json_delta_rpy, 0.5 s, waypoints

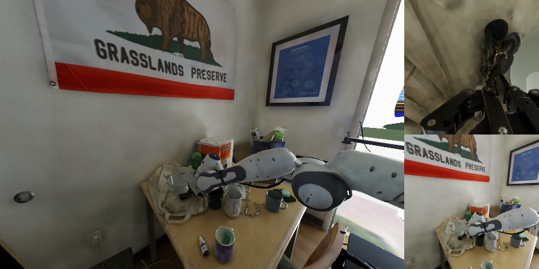R 874 184 24, 44 18 -88, 88 12 47, 15. Camera 259 574 591, 77 -60 -22, -61 -79 2

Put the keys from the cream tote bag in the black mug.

{"arm": {"position": {"x": -16.1, "y": 3.7, "z": 19.4}, "rotation": {"roll": 0.0, "pitch": 0.0, "yaw": -0.5}, "grip": 0.00}}
